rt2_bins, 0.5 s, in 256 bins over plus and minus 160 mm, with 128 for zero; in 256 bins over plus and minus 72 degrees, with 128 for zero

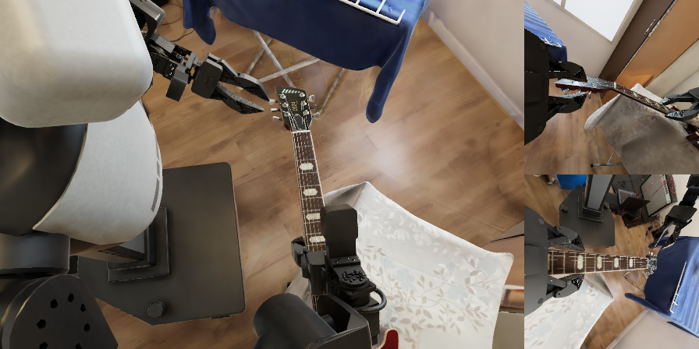R 361 -138 28, 2 50 -87, 100 -2 1, 51. L 293 191 5, 84 -39 -39, -53 -44 -72, 24. Camera 241 -220 749, 4 30 -95, 99 -13 0

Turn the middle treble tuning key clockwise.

0 113 128 128 128 128 133 226 114 136 138 130 144 116 189
